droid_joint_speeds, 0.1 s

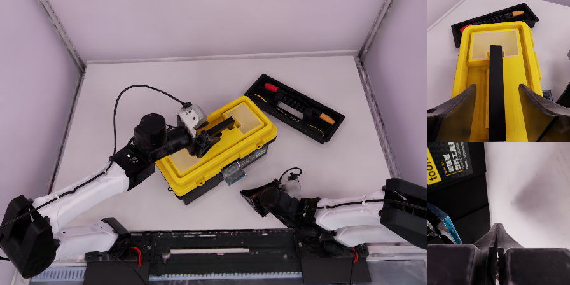R joints 68 65 6 19 29 110, 156 -70 38, 70 43 -57, -46 -34 -82, 0. L joints -41 65 40 13 15 8, 263 26 232, 54 -82 -19, -84 -54 -8, 54. Camera -199 -9 956, 51 3 -86, -1 -100 -4

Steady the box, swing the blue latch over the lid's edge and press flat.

[-0.12, 0.19, 0.08, 0.16, -0.11, -0.09, 1.00, -0.02, 0.02, 0.01, -0.01, -0.02, -0.01, 0.40]
